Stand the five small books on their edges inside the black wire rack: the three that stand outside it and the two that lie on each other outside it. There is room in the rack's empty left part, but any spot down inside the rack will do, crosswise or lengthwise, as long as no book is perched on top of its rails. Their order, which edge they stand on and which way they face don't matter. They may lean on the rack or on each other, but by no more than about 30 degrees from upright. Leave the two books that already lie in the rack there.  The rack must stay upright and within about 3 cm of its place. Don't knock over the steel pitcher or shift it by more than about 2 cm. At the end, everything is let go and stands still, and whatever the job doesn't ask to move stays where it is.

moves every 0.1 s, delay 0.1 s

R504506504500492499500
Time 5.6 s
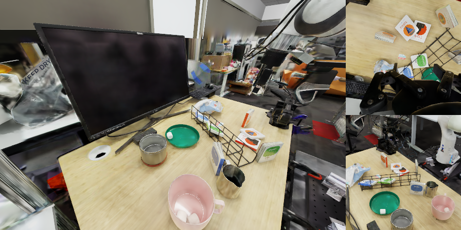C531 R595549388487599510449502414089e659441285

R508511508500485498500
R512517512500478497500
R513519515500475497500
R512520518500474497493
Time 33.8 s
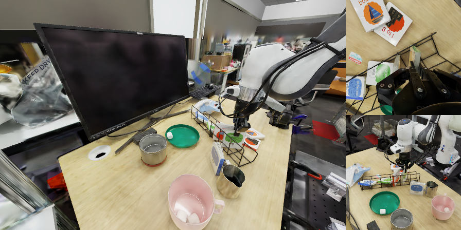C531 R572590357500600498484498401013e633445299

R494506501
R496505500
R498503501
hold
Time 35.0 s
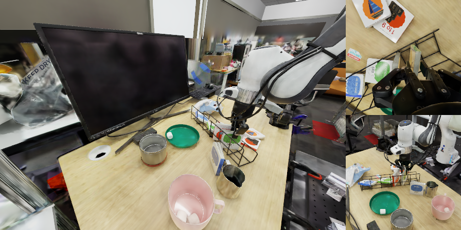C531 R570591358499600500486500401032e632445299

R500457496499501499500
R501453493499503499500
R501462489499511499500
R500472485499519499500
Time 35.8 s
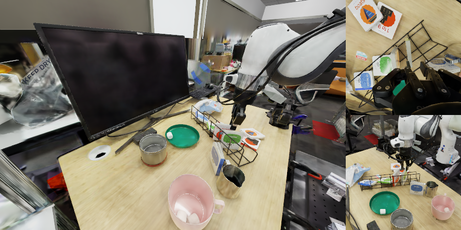C531 R564579355497600500461499408032e638443294

R493492481499528498500
R493492482499529498500
R493492482499529498505
R493492482499529497505
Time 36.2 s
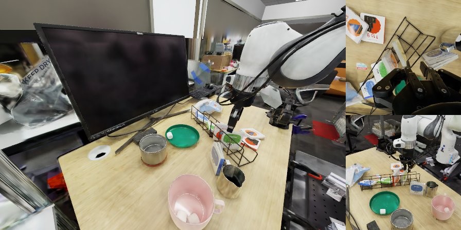C531 R560579351497600501437498422033e638443293

R493492482499528497500
R493492482499528497500
R493493482499528497500
R493494482499529497500
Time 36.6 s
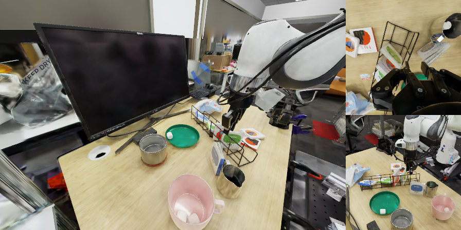C531 R556578346497600501419498442037e637443292

R493494483499529497500
R492495483499529497500
R492495484499528497505
R492496484499528497505
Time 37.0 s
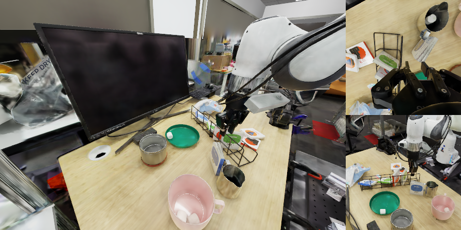C531 R552577342496600501406497466039e636443291

R491499483498527497505
R491501483498525497500
R495501486498518496500
R496503487499513496500
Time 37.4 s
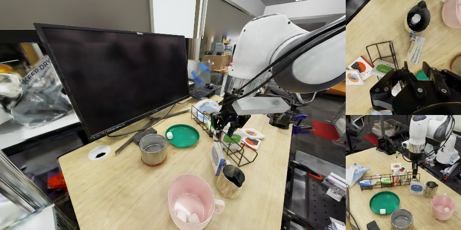C531 R548577338496600502401497489043e635443291

R497503488499510497500
R497503489499508497500
R497503491499507497500
R497502492499507497500
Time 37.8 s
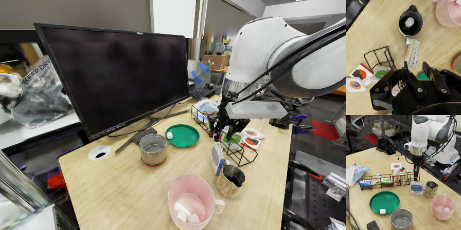C531 R546579335497600501400497496043e632444292

R497503492499507497500
R497503492500506498500
R499502493500505498500
R500500495500504498500
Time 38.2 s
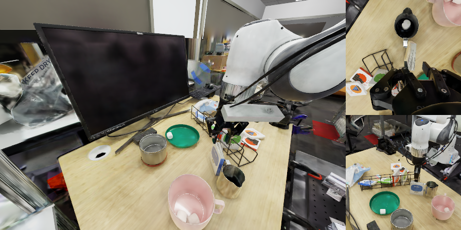C531 R544580333498600501400498501043e631444292

R501499497500503498500
R502498498
R503498498
R503498498
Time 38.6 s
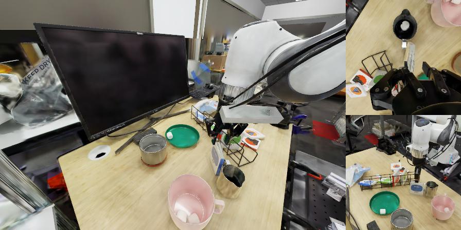C531 R544581333498600501400498502043e630444292

R503498499
R504498499
R504498500
R503498500
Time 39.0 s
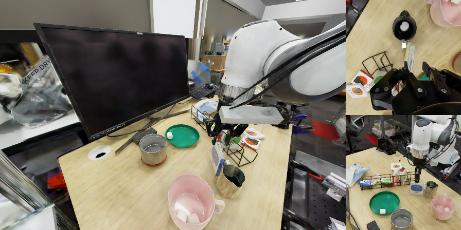C531 R544581332499600501400499503043e630444292

R503498501
R502498501
R502498501
R501498501
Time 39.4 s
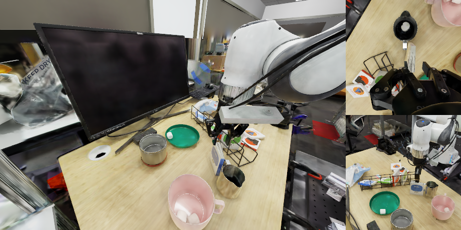C531 R545580332500600501400500503043e630444292

R501498500
hold
hold
hold
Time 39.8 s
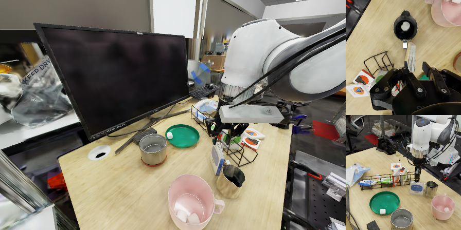C531 R545580333500600501400500503043e630444292

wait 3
R502513499
R502525498500501500500
R502535497
R499543498501502501500
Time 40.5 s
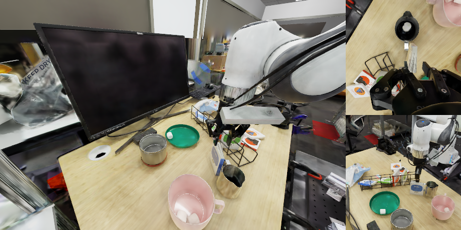C531 R546583332501600500400501503043e629445293

R497539499
R495531500
R494519501500502502492
R493511501501501503492
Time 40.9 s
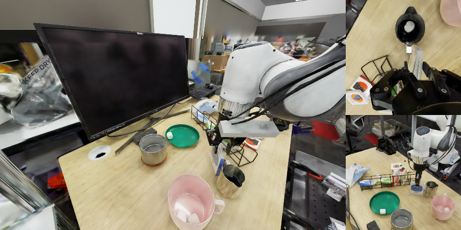C531 R547591331502600500400502504041e625447295

R493505501501501503480
R493504501501501503485
R494503501501501502469
R494503501501501502478
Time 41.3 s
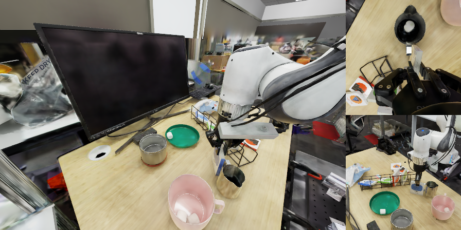C531 R547592331502600500400502505020e624447296

R494501501501501502480
R494499501501501502487
R494485501501501502487
R494471501501501502487
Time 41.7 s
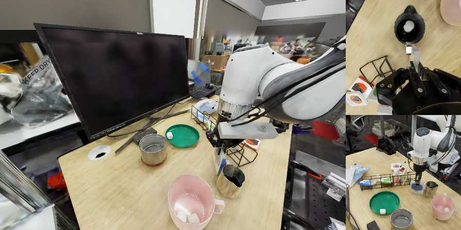C531 R547591331501600500400501505014e625446295

R495451500
R497435499
R498425498
R499421497
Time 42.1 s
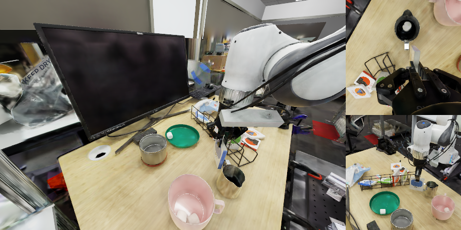C531 R546577332501600502400501505014e633444291

R508429499499498502490
R516438500498495502490
R528460504498490502490
R537477507497486502490
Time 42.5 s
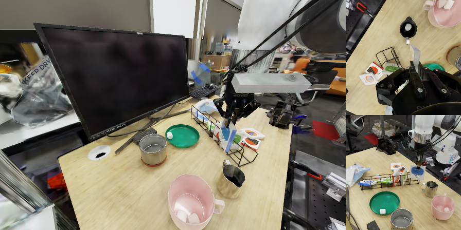C531 R550557333501600503400501501014e646441284

R540491507497484502490
R544499507497483502490
R546501507497482502490
R546501507498482502490
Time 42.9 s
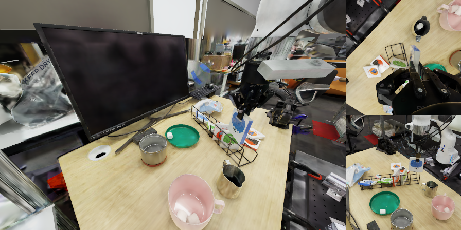C531 R562554337501600502401501486014e656441280

R546501508499483502490
R542501507499484502490
R536501505499486502490
R530502504499488502490
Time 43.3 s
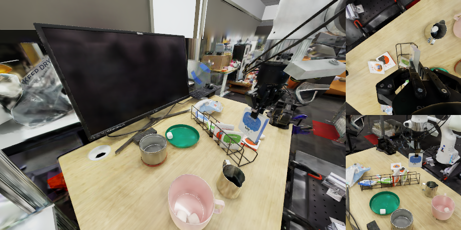C531 R575555340501600501404502472014e664442276

R521501503499490502490
R516504502499493502490
R512506502499495502490
R509507502500497502490
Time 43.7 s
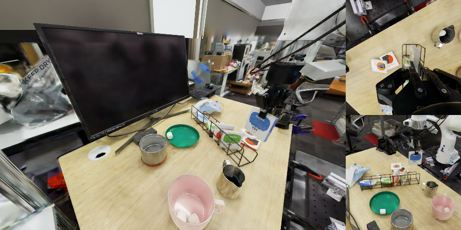C531 R581556341501600501406502466014e668443274

R507508503500498503490
R506507504500498503490
R505507505500498504490
R504508506500498504490
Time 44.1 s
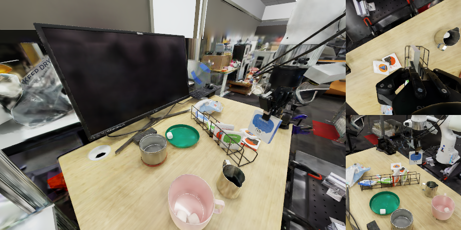C531 R584558340503600500406502465014e669443274

R501506506501498504490
R498505505501498504490
R496503504501498504490
R495502504501498504490
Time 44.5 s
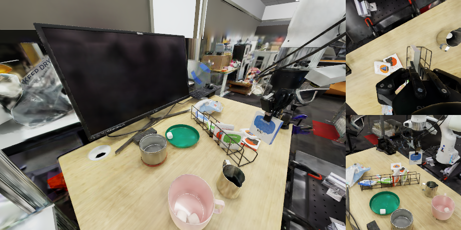C531 R586559341503600500406502465014e670443273

R495501505501498504490
R495501505501498504490
R496501503500498503490
R497501501
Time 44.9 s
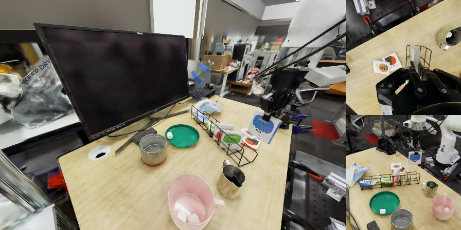C531 R585559342500600501407501464014e670443274

R497501499
R497501498
R497500497
R498500498
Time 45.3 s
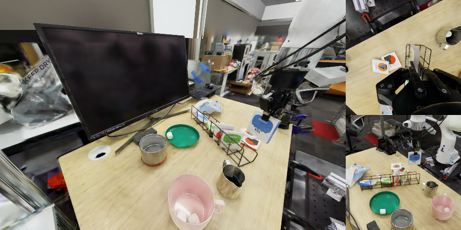C531 R585559342499600501407500463014e670443274

hold
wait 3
R500511498500501499490
R501522496500502498490
R501533497
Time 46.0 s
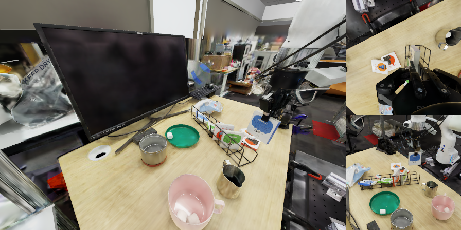C531 R585560342499600500407500463014e670443274

R500541498
R499544499
R499545500
R499544501
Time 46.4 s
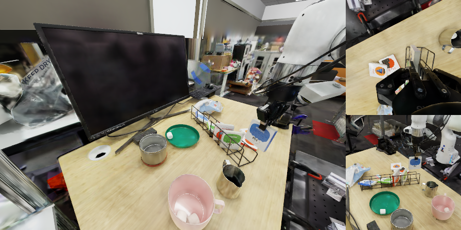C531 R585572341500600501407500463014e664442278

R499541501
R498533501
R498528501
R498524501
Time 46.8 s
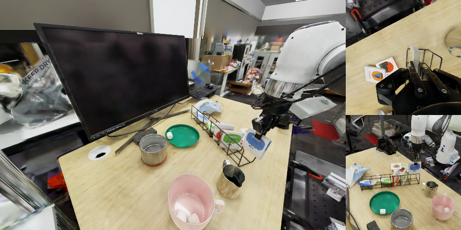C531 R585581341501600501407501463014e656441283

R498522500
R499519499
R499515499
R498513500
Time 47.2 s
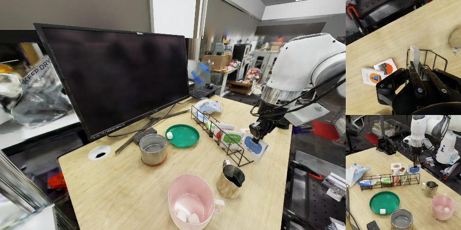C531 R585586341501600501407501463014e651441286

R498513501
R498512503
R497512505
R497509505
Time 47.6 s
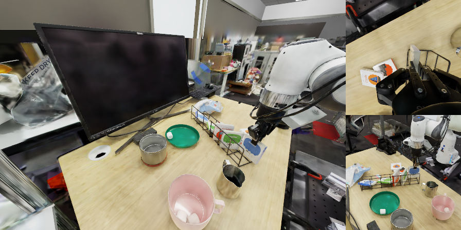C531 R585589342501600501407501463014e648441288

R497507504
R497505503
R497503502
R497503502
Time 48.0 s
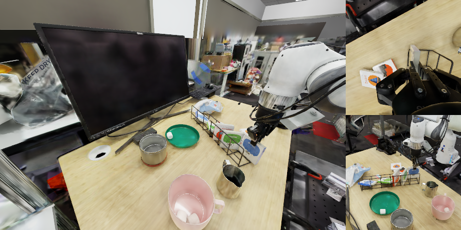C531 R585590342501600501407501464014e647441289

R497503502
R497503502
R498503502
R499502501
hold
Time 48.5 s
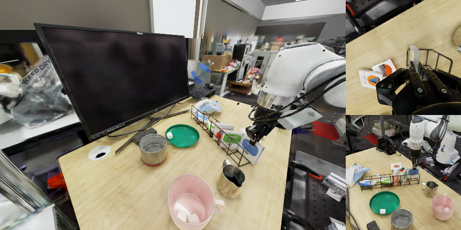C531 R584590343501600501406501465014e646441290

hold
hold
hold
R501500500500500500519
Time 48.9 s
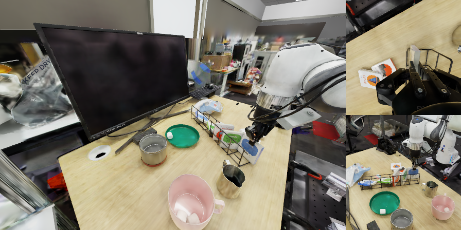C531 R584590343501600501406501465014e645441290

R500500500500500500519
R499497500500500500518
R499493501500500500509
R498479501
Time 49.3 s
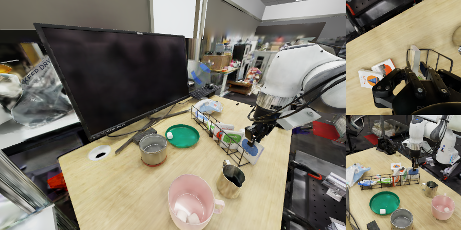C531 R584590343501600500406501465033e646441290

R498465501
R504460512500499500500
R510459524500498501500
R515465529
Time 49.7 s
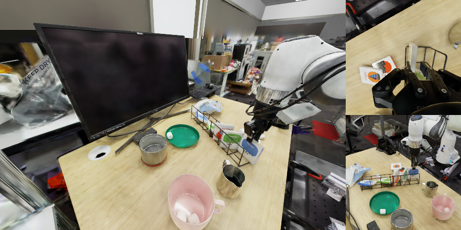C531 R583584346500600501407500464033e649441288

R521476536500497499500
R522485539500496499500
R523491543500495498500
R518494532500496497500
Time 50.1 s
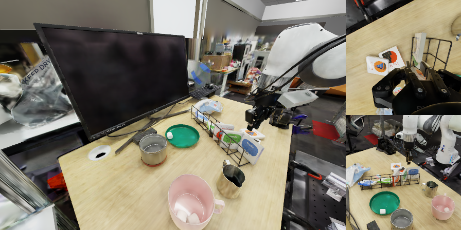C531 R587578357497600501408498461033e652441288

R518496534500497497507
R517497537500496497507
R519497544499496497500
R516497535499497497500
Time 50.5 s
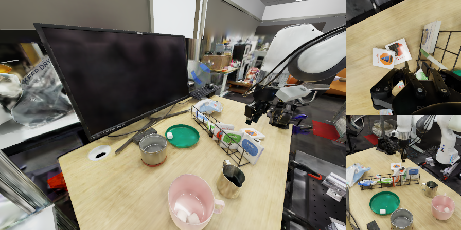C531 R590578366497600501409498458040e650441291

R516500535499497497506
R514502536499496498506
R516504541498496498500
R516514542498496499505
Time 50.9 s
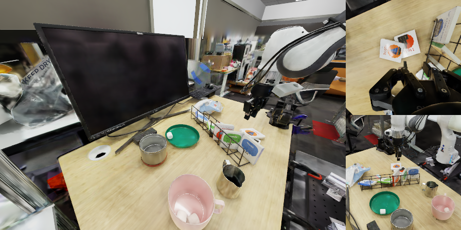C531 R595579377498600502411499455046e646442296

R515523540499496499505
R513531537499496498500
R508539530500496498507
R505541524500496499507
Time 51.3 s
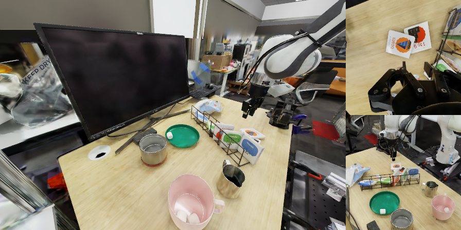C531 R600586388499600500413499451053e637445305

R503538518500497499500
R501532514
R498522511
R496516509501498501500
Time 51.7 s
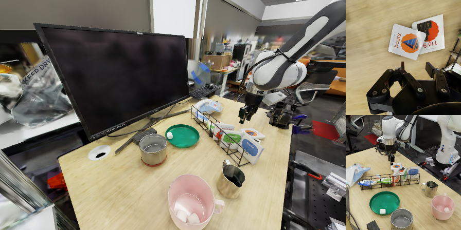C531 R602598392500600500414500449058e629450312

R496512508
R496510507
R497509506
R497508506
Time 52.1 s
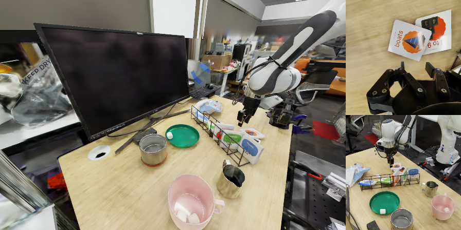C531 R602601393500600500415500448058e626452315

R496507505
R496507505
R495506505
R495503504
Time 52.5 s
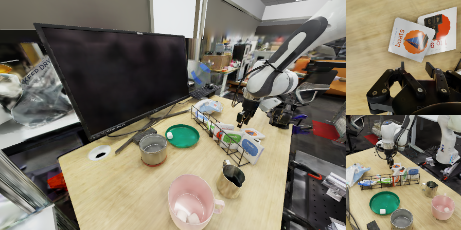C531 R602605394500600500415501447058e624454318

R495500503
R495498503
R495497503
R495497503
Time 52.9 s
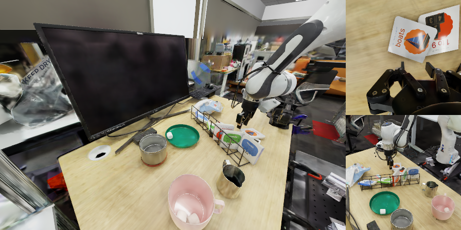C531 R602606394500600500415501447058e623455319

R496497502
R498497501
R499498499
R499498499
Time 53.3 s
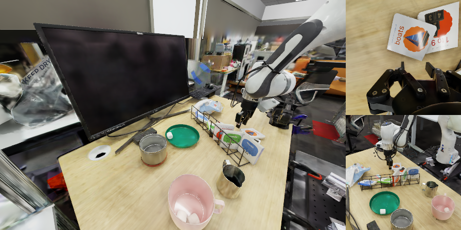C531 R601605395499600501415500448058e624455319

R500498498
R500498498
R500498499
R500498499
R500498498
R500499498
R501499498
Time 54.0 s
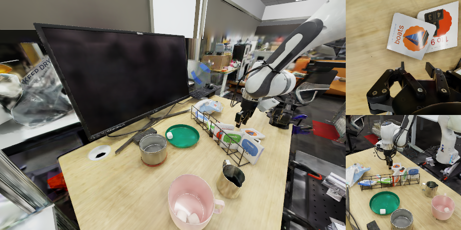C531 R601605395499600501415500447058e624455319

R501500498
R501500497
R501500498
R501500498
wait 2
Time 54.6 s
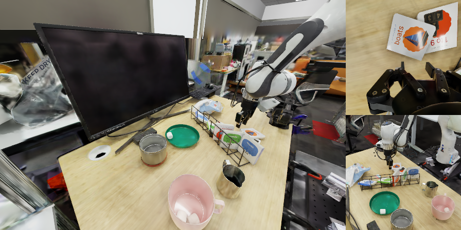C531 R601605394499600501415499447058e624455319

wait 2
R500510500500499500500
R500519499500498500500
R500524500
R501526502
R504522503
R505516503
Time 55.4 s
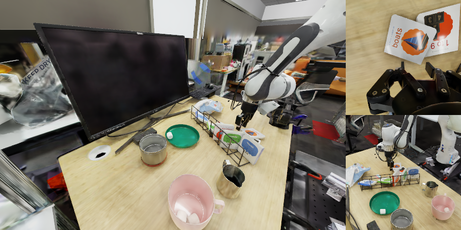C531 R601609393498600500416499446058e623456320

R507510502
R509507500
R513506498
R515505496500501500500
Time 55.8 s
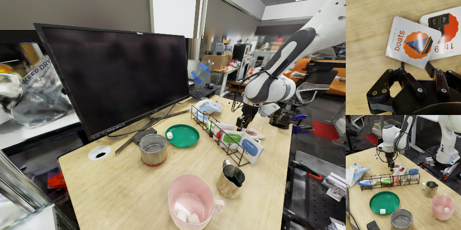C531 R604611392499600500416499446058e623457322

R517504495
R518502493500502500500
R518501492
R519500491501502500500
